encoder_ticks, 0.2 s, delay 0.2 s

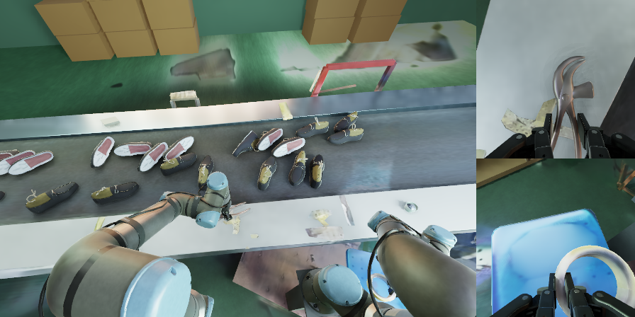R joints -143 -85 -143 -68 79 159, -27 -584 18, -42 24 -88, 50 87 0, 14. L joints -107 -93 -133 -44 89 -130, 340 64 42, 0 1 -100, 92 39 1, 35. Camera -69 3 978, 63 -2 -78, -8 -100 -3
417,1082,424,1280,2944,3853,14,831,994,539,1542,3060,570,35

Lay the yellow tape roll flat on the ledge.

417,1082,424,1280,2944,3853,0,736,969,553,1558,3056,406,0
